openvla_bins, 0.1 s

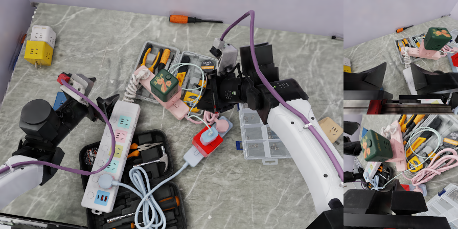R 76 -29 698, -66 -7 75, 74 -26 62, 0. L -179 -69 707, 55 -72 42, 82 55 -14, 75. Camera 787, 0 -30 -95

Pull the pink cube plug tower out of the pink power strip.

128 128 128 128 128 128 0 134 131 129 128 129 130 221
